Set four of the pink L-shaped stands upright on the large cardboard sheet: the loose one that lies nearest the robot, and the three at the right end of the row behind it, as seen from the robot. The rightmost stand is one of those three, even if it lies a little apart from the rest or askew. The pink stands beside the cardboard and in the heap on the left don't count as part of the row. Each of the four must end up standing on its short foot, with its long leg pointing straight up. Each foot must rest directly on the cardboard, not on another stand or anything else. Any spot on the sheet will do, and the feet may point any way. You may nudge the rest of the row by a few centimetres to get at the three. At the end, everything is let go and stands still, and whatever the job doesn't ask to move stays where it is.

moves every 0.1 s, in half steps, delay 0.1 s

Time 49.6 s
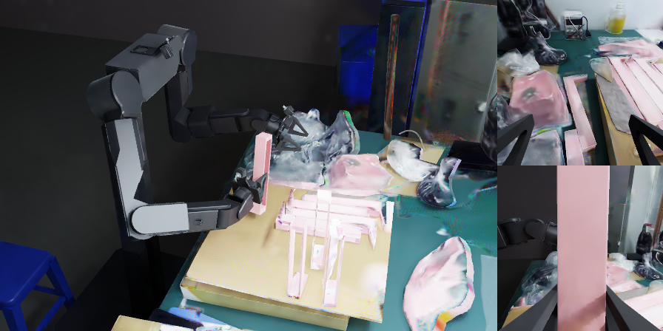C535 R508776643552477582584497446038e424759561 L548782698589535470468501405099e437783744

R516514486521508492490
R512524487508506497490
R507512491
R503504497
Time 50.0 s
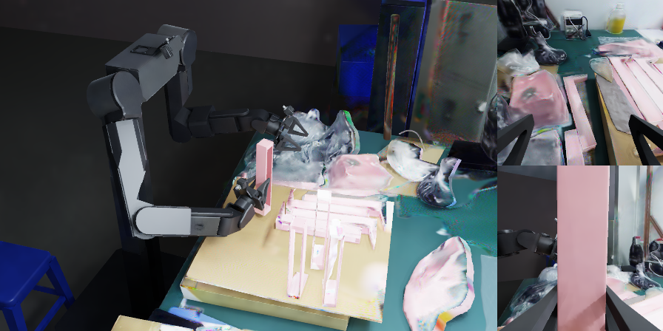C535 R510779641555464575581501442038e425763567 L548782698589535470468501405099e437783744

R502494499
R503492501
R502492499
R502492499
R502492499
R502494499
R502494499
R502496499
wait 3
R500504500
R500510500
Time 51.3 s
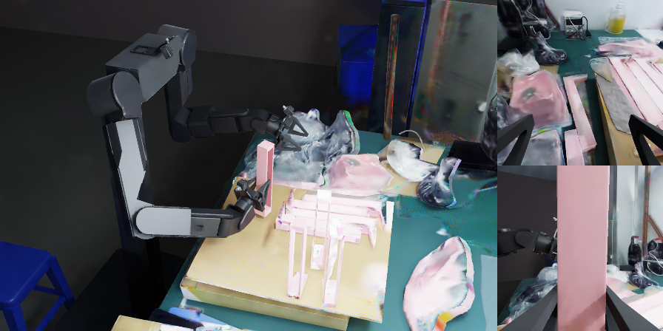C535 R511779641555463575581501441038e425764567 L548782698589535470468501405099e437783744

R501514502
R500518500
R498520501
R498520501
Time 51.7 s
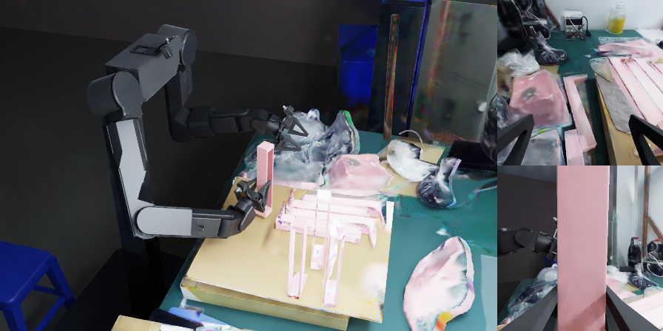C535 R511780641555462575581500441038e426764568 L548782698589535470468501405099e437783744

R499520503
R497522503
R497522503
R497522503
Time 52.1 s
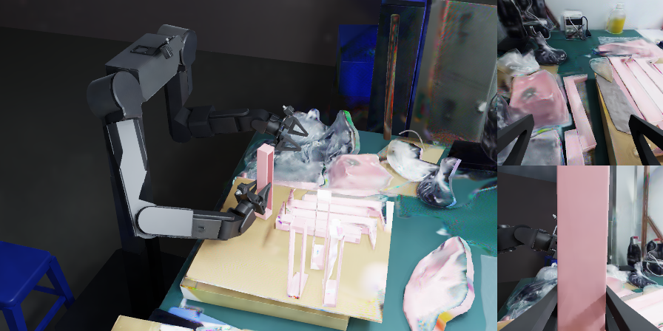C535 R511783640555462574580500441038e426765569 L548782698589535470468501405099e437783744

R497522503
R497524503
R500500500500500500490
hold
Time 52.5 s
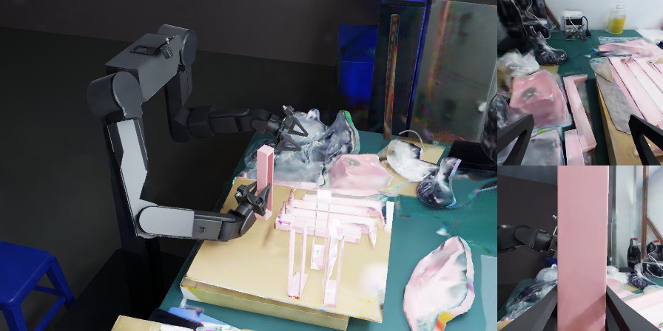C535 R511783640555460574580500441038e427765569 L548782698589535470468501405099e437783744

hold
R497508499
R497508499498500501529
R497506499498500501529
R497506499500500500526
R497504499500500500507
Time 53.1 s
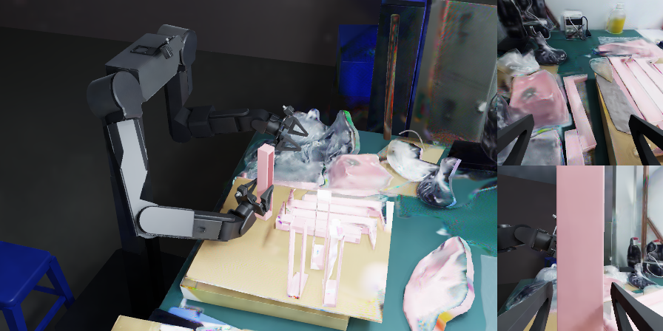C535 R511784641555461574581500441061e427765569 L548782698589535470468501405099e437783744

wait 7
R488494485
R477490468
R459482436
R443476416
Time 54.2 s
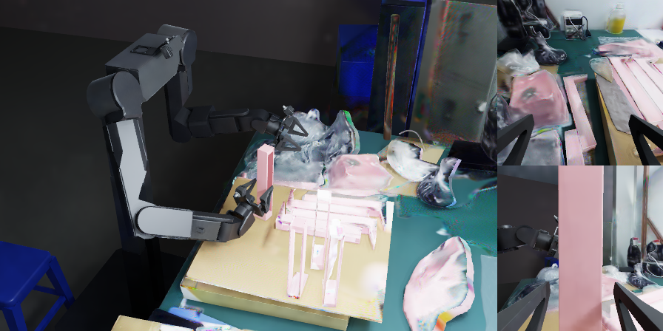C535 R509783638554461574581500441064e425764567 L548782698589535470468501405099e437783744

R446474424
R459474441
R472476465
R480482473
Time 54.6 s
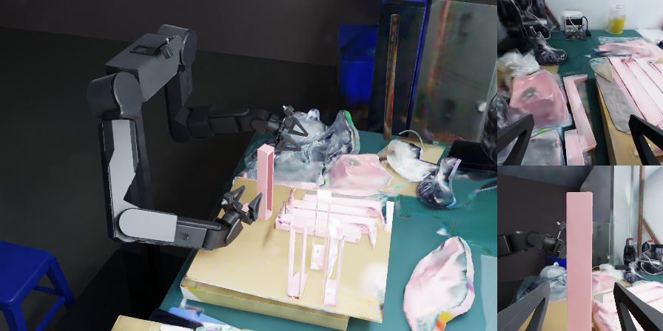C535 R500780625555462574580500440064e416758558 L548782698589535470468501405099e437783744

R489490483
R494494489
R495494493
R495494493
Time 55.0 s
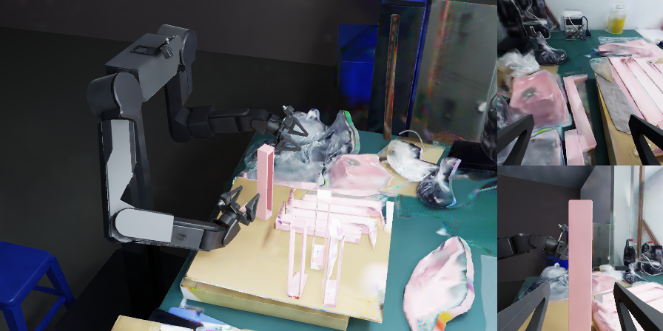C535 R498779623555462574581500441064e414757556 L548782698589535470468501405099e437783744

R497494492
R497494492
R498496494
R499498496
hold
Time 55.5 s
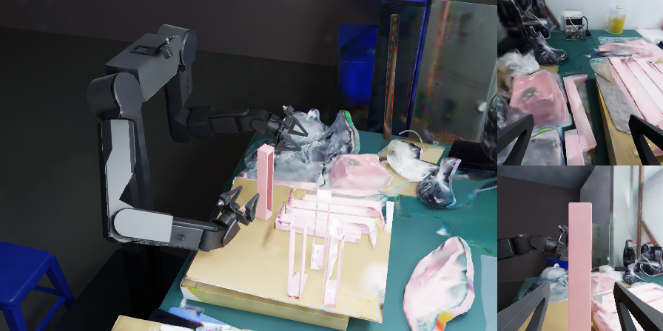C535 R498778622555461574580500440064e413757556 L548782698589535470468501405099e437783744

hold
hold
hold
hold
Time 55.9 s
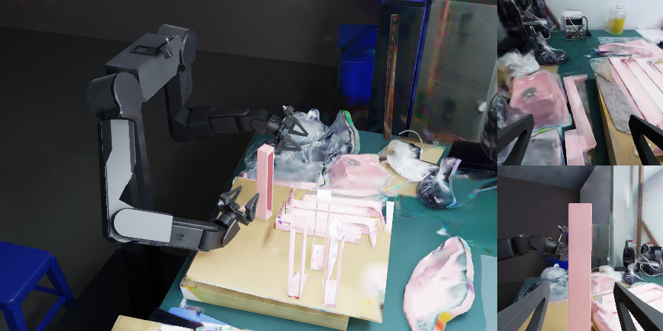C535 R498778622555461574580500440064e413757556 L548782698589535470468501405099e437783744

hold
hold
hold
hold
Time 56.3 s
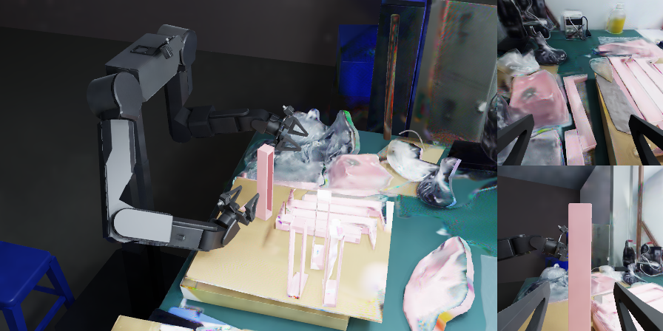C535 R498778622555461574580500440064e413757556 L548782698589535470468501405099e437783744

hold
hold
hold
hold
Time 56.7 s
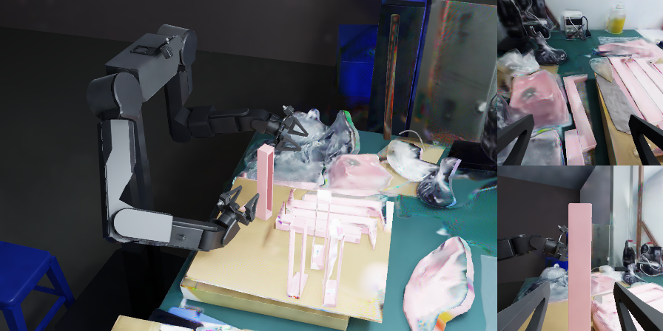C535 R498778622555461574580500440064e413757556 L548782698589535470468501405099e437783744

done
